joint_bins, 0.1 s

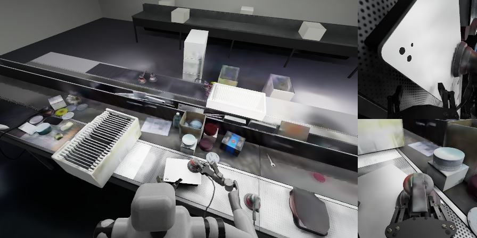R joints -12 49 -2 -92 38 0 39, 463 -265 151, 70 66 -26, 69 -72 2, 39. L joints 4 6 42 -111 -92 0 53, 356 -102 72, 56 -52 -64, 47 -44 77, 72. Camera -123 -56 1286, 70 -4 -72, -2 -100 3

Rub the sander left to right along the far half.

128 128 128 129 128 127 128 0 126 132 131 129 126 125 125 255
